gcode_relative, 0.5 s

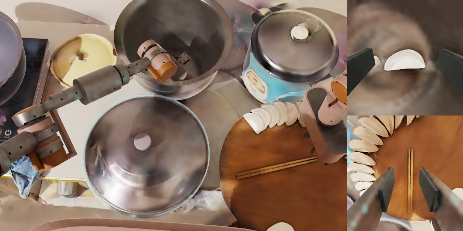R 370 -323 258, 5 -17 -98, -96 -28 0, 32. L 651 2 60, 31 -30 -90, -68 -73 1, 77. Camera 60 -11 1066, 40 3 -91, 7 -100 0

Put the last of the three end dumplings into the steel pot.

T1 G91 G1 X0.0 Y0.0 Z0.0 A0.0 B0.0 C0.0 S31.9
T2 G91 G1 X4.6 Y9.6 Z119.8 A1.5 B1.8 C7.3 S77.7
